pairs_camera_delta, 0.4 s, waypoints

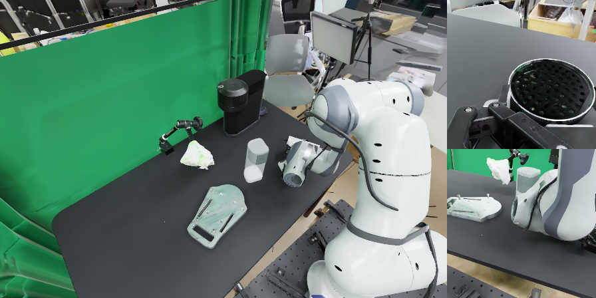R 413 -9 1125, 41 -39 83, 90 34 -29, 83. Camera 879, 0 -65 -76

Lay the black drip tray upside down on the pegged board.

position x=+1 y=+0 z=+0 rotation rx=+0.0 ry=+0.1 rz=+0.0 grip=-40
